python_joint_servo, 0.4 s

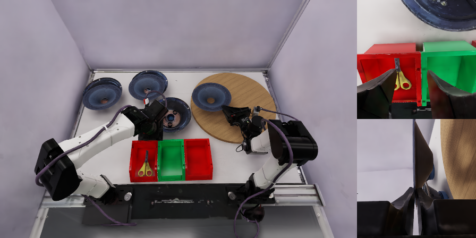R joints -3 101 19 76 -23 86, 383 -223 131, 93 35 -10, -8 -5 -100, 2. L joints -43 84 65 -53 -14 -41, 225 117 129, 38 -2 -92, -1 -100 2, 45. Camera -112 10 856, 51 -1 -86, -1 -100 0
right.servo_j([-0.052, 1.759, 0.331, 1.321, -0.408, 1.502])
right.gripper.move(0.002)
left.servo_j([-0.758, 1.469, 1.130, -0.929, -0.242, -0.712])
left.gripper.move(0.045)

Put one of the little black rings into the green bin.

right.gripper.move(0.000)
left.servo_j([-0.755, 1.629, 1.281, -0.796, -0.304, -0.640])
